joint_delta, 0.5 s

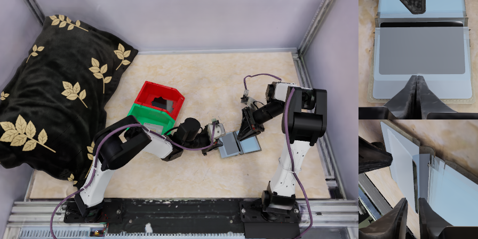R joints -8 121 74 -64 -45 -28, 279 -236 35, -15 74 -66, 12 -64 -76, 12. L joints -55 125 58 44 20 9, 256 -159 22, 21 -91 -36, -98 -22 0, 0. Camera -161 -34 953, 49 4 -87, 0 -100 -4

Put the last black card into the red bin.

R515530513496501499499 L500501500494495501501
